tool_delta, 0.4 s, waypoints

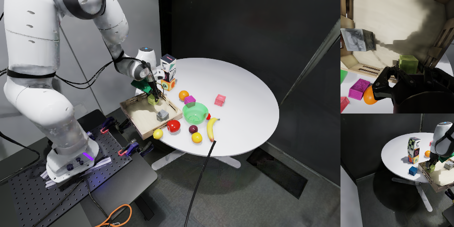R -120 717 771, 0 100 1, -79 0 61, 67. Camera 758, 0 75 67, 100 0 0

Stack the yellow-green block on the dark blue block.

R495498506501501497441
